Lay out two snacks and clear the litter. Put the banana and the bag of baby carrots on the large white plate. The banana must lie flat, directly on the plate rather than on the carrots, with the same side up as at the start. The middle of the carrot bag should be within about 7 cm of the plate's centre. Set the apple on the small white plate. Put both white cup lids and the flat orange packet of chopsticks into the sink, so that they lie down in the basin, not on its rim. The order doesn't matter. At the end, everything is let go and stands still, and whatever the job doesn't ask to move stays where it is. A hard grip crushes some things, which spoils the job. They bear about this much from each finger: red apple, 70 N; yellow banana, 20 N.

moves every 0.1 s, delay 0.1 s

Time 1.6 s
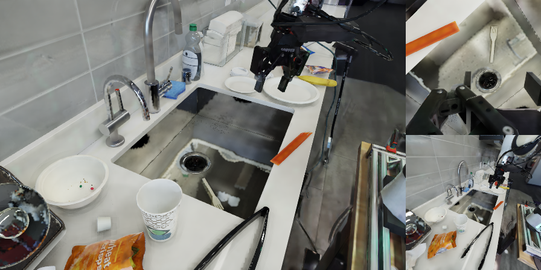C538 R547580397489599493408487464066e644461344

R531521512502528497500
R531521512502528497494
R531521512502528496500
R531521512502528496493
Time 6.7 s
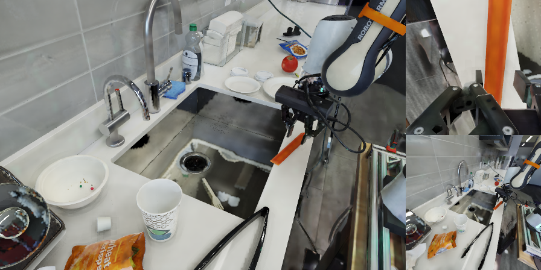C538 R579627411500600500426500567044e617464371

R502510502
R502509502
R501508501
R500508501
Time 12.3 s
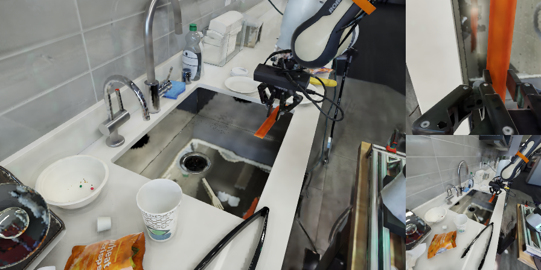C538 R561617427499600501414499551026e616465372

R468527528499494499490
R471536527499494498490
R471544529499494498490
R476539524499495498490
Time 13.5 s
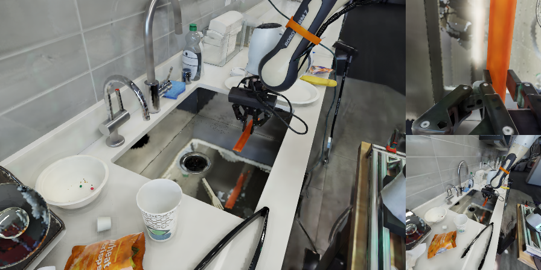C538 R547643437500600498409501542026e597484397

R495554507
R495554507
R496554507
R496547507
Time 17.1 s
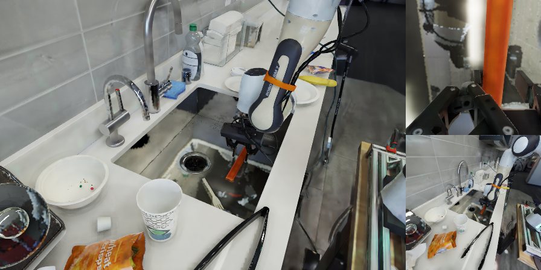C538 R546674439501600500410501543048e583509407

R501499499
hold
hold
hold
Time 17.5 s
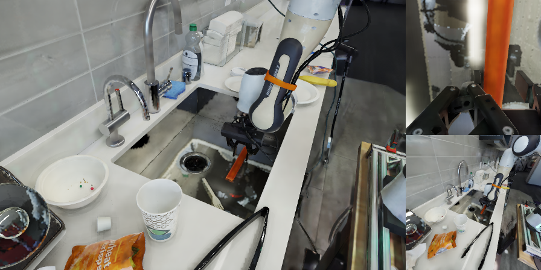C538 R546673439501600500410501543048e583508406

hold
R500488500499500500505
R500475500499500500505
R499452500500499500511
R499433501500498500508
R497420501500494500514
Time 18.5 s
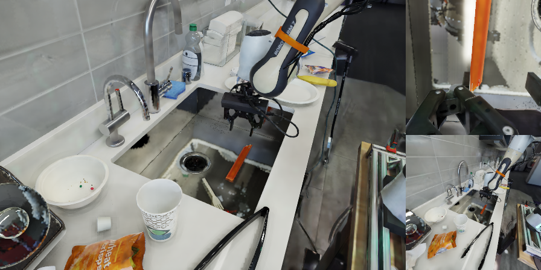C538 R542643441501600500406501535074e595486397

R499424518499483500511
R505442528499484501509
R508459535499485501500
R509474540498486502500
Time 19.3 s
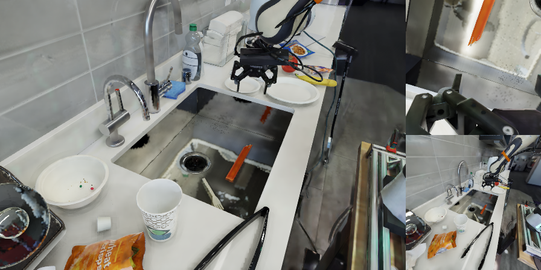C538 R549614458503600502400502509089e609474390

R502507538497492502500
R503510542497492502500
R504512544498492502500
R506513548498491502500
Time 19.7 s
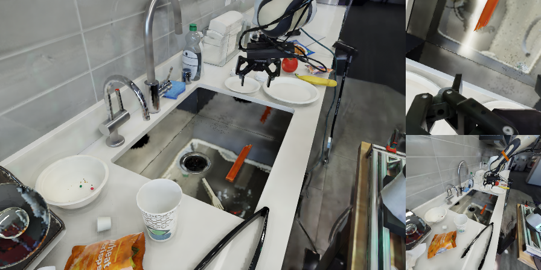C538 R553614467503600502400503502089e610475393

R503512541498493502500
R504512543498492502500
R504512546498491502500
R506512550498490502500
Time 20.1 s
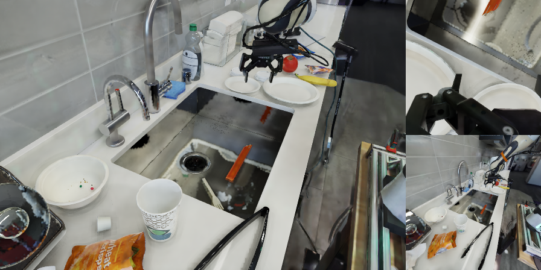C538 R558615478503600502400503495089e611479399

R504512543498492502500
R505513545498492503500
R505514546498492503500
R507514551498491503500
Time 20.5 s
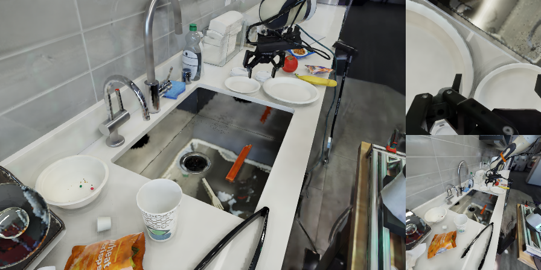C538 R563615490503600501401503487089e612483405

R504513544499493502500
R504514545499492502500
R505514547499491502500
R507514551499490502500
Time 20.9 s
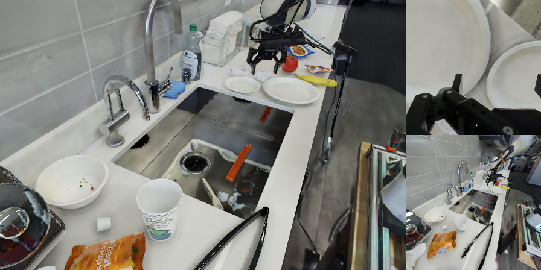C538 R567616501503600501402503480089e613488410

R505514545499492502500
R506515546499492503500
R506515547499491503500
R506515548499491502500
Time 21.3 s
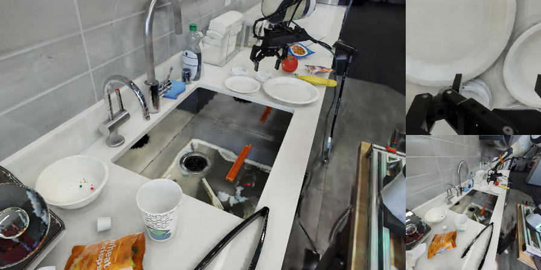C538 R572617511503600501403503474089e614493415

R503514541499493502500
R501514537499494502500
R499514533499494503500
R498514530499494503500
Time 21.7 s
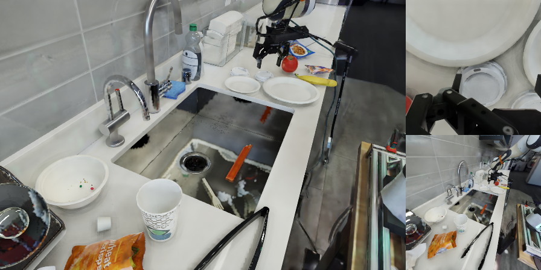C538 R576618521503600501405503468089e615500420

R498513527500495503500
R497513524500495503500
R496512521499496503500
R495512519499496502500
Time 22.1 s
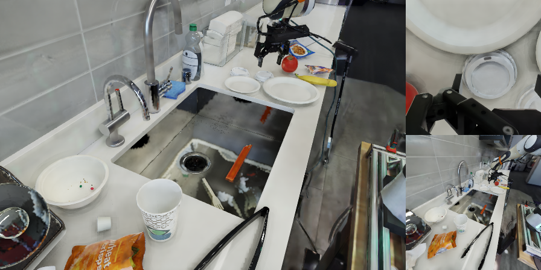C538 R577618525503600501406503466089e615504422

R495511518499496502500
R495512517500496503500
R496512517500496503500
R495512514500497503500
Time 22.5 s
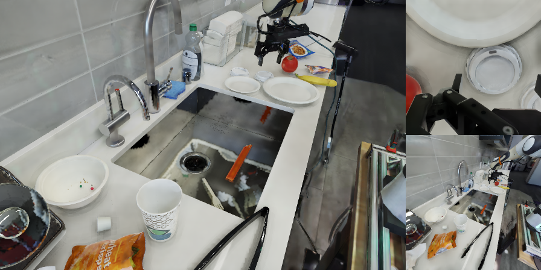C538 R578618529503600501407503464089e615507424

R494512512500497503500
R493511509500498502500
R493511508499498502500
R493510507499498502500
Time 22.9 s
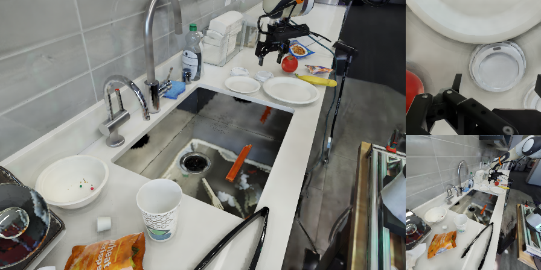C538 R579619530503600501407503463089e615509424

R492510508500498502500
R493509508
R495506507
R496502506
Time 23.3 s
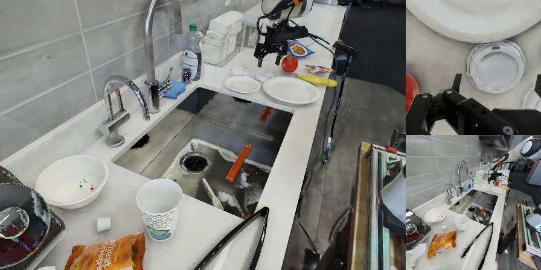C538 R577621530501600499407501462089e615511425

R498499504
R500497502
R501497500
R502498499
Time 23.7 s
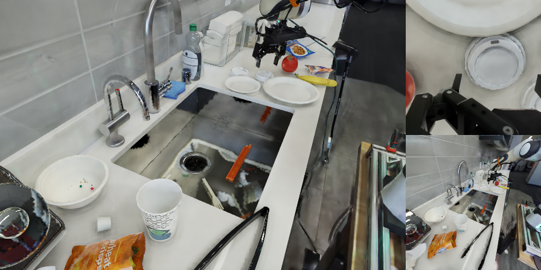C538 R576622532501600501408501462089e614513426

R502499498
R501499497
R501499497
R501499497
R501499497
R501499497
R501499497
R501499497
R501499498
R500499498
R500498499
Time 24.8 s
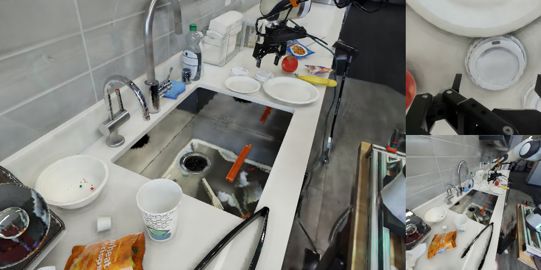C538 R577622532501600500408501462089e614513426

hold
hold
hold
hold
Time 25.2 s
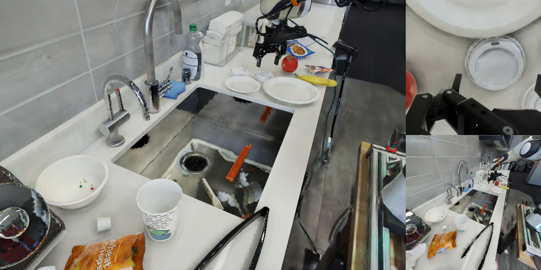C538 R577621531501600500408501462089e614512425

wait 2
R500509500
R499516499
R499515499
R499516500
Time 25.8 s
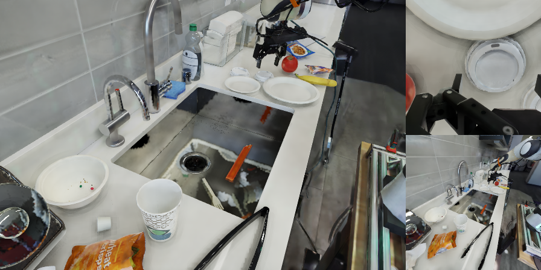C538 R577623531501600500408501462089e614512425

R498516502
R498517503
R498517503
R498517504
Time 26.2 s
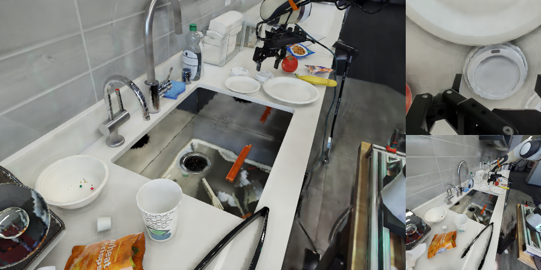C538 R577625530501600500408501461089e614512426

R498516504
R498516504
R498515504
R497515504
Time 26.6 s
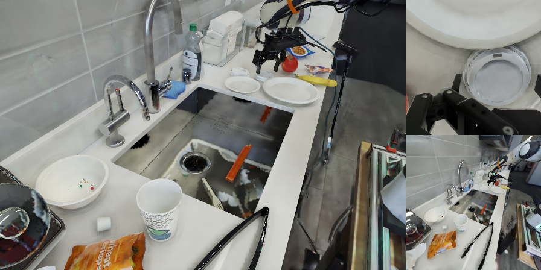C538 R577628529501600500408501462089e614514426

R497515504
R497512504
R497510504
R497508505
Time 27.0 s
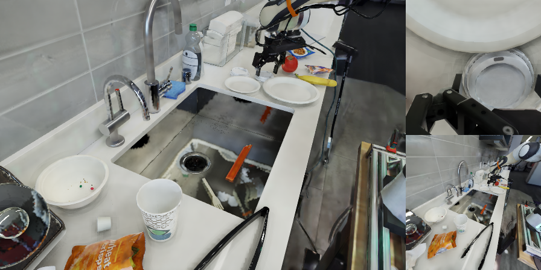C538 R577631529501600500408501462089e614515426

R497507505
R497506505
R497506505
R497506505
R497504505
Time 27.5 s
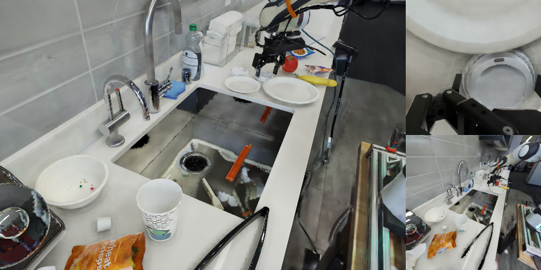C538 R577632529501600500408501462089e614515427

R497502505
R498501504
R499500502
hold
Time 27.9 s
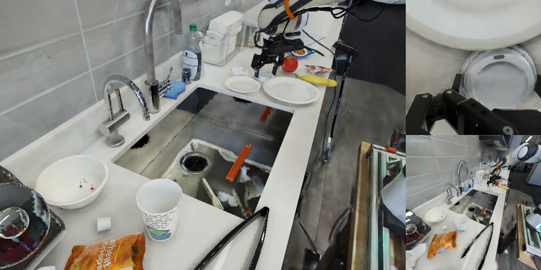C538 R576633530501600501408501461089e613517427

hold
R501499498
R501499498
R501499498
R501499498
R501499498
R501499498
R501499498
R501499498
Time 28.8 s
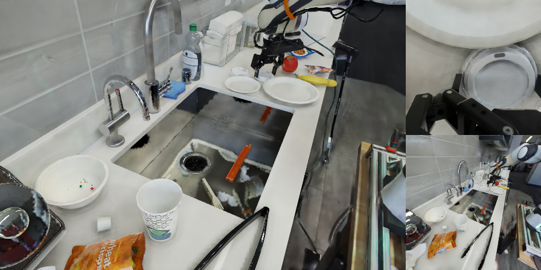C538 R576633531501600501408501462089e613517427

hold
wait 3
R500499499500500500460
R500499499500500500460
R500499499500500500460
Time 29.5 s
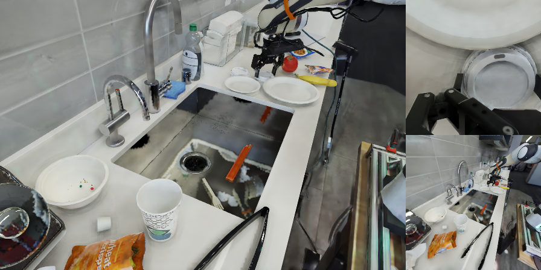C538 R576633530501600501408501462085e613517427

R501499499500500500460
R500499499500500500460
R500499499500500500460
R500499499
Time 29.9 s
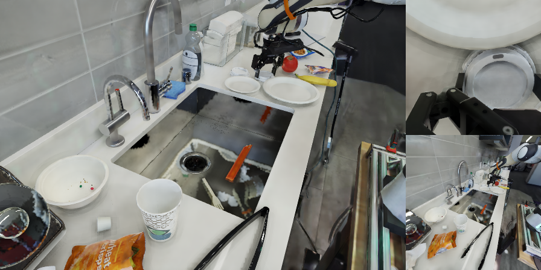C538 R576633530501600501408501462083e613517427

hold
hold
hold
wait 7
R498488505
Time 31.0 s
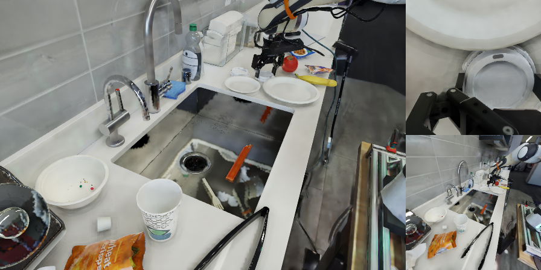C538 R576633530501600500408501462083e613517427

R495477509
R493457504
R490442499
R483451484
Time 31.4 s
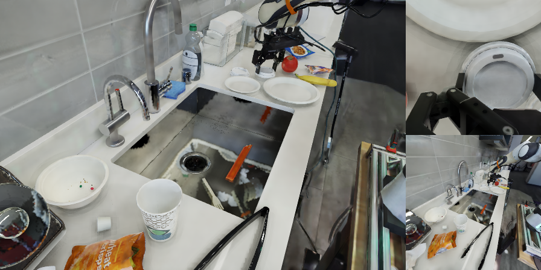C538 R576624531501600501408502462083e613513425

R477466470
R475483458
R481495464
R481500465
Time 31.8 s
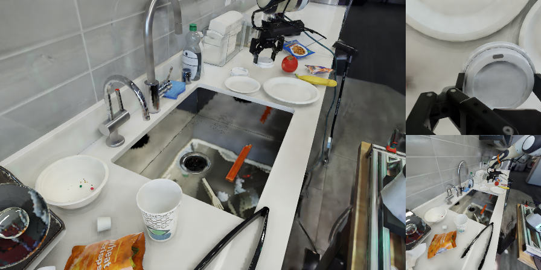C538 R570614524502600500408502462083e612504421

R481501465
R478501461
R481500469
R479498467
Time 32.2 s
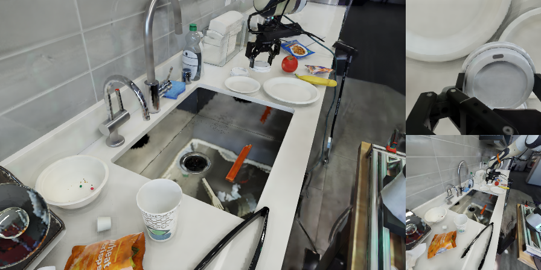C538 R565615513502600499408502462083e610497416

R478497466
R475497462
R479497470
R478497469
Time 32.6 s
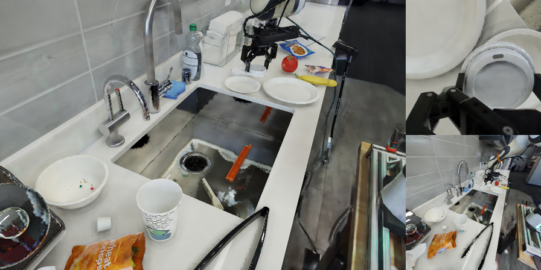C538 R559615503503600499408502462083e608492411

R477497468
R474498464
R478498471
R477498470
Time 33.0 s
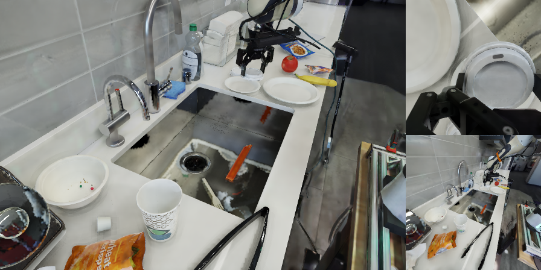C538 R553615491503600499407502462083e606487406

R476497468
R473497465
R477497472
R475497471
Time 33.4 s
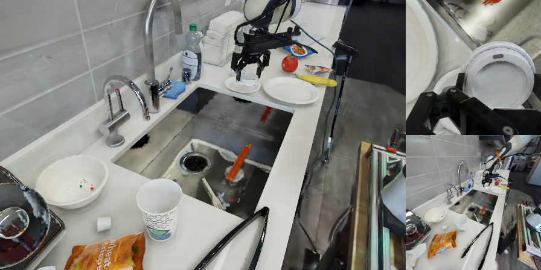C538 R548615482503600499407502462083e605484402

R474498469502499502490
R472499465502499502490
R476499473
R476505473
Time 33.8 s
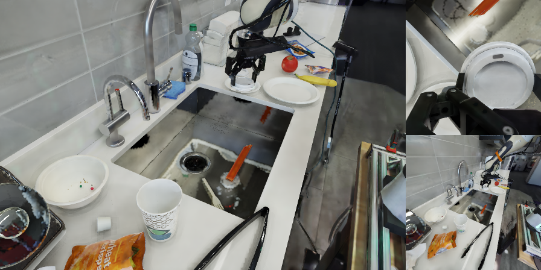C538 R542615471503600499408502462083e603481398

R476510473
R473516470
R477514477
R479522483
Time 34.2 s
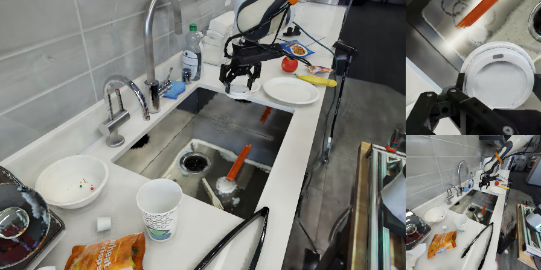C538 R537619460503600499407502462083e601480395

R482530488
R482540491
R484536496
R486541501
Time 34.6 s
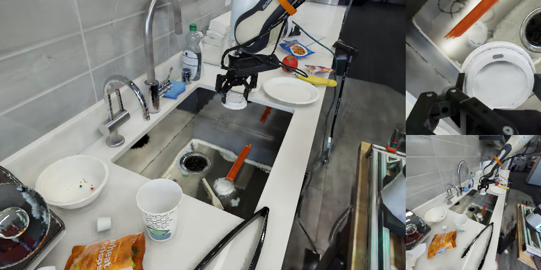C538 R535625454502600498407501463083e598482395

R487545506502498501490
R488550509503498501490
R488542511503498501490
R487545512503498501490
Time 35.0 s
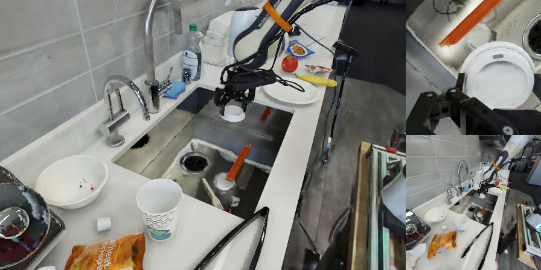C538 R535636452502600498407501463083e594487398

R485547513503498501490
R485552514503498501490
R485544513503498501490
R485547513503498501490
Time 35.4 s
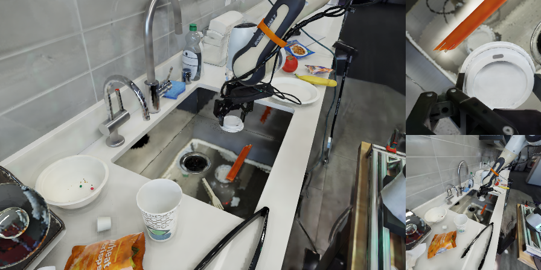C538 R535647452501600498407501463083e591494402

R485548513503498501490
R485548513503498501490
R485541513503498501490
R485537513503498501490
